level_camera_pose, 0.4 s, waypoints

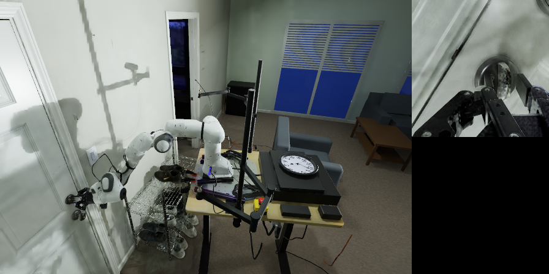R -816 1005 947, -97 22 7, 6 54 -84, 34. Camera 1012, 0 50 87, 100 -1 0
R296751487403522507506554416034

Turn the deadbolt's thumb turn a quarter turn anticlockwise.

R296751486403522508505554416033
